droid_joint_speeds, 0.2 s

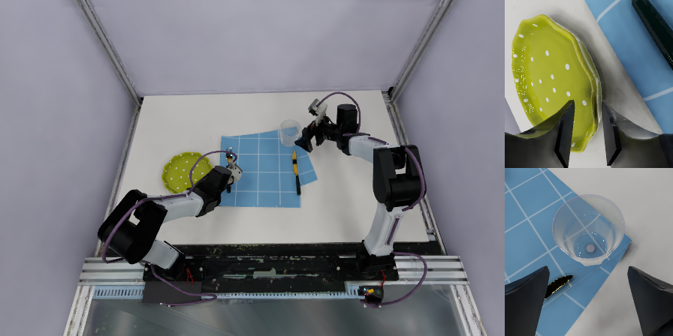R joints 6 112 68 11 -42 -22, 477 -143 99, 53 75 -40, 80 -59 -3, 88. L joints -33 85 29 5 -32 27, 303 227 34, 74 13 -66, -47 -61 -64, 29. Camera -162 26 955, 50 3 -87, 0 -100 -3

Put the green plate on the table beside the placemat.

[0.12, 0.26, 0.08, 0.22, 0.09, 0.07, 0.00, -0.09, -0.08, 0.01, -0.07, -0.05, -0.10, 0.67]
